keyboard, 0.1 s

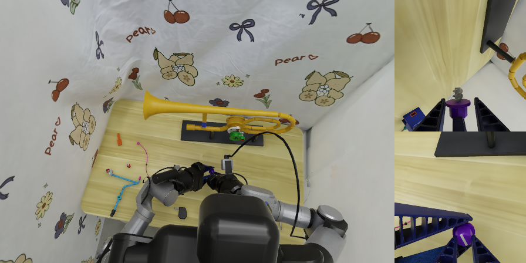R 86 1161 331, -34 69 63, 94 31 16, 17. L 78 1172 342, 67 59 44, 9 -66 74, 33. Camera 1292, 1 91 41, 100 -1 0

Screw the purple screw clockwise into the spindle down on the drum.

R> a1 s1 x17 L> z6
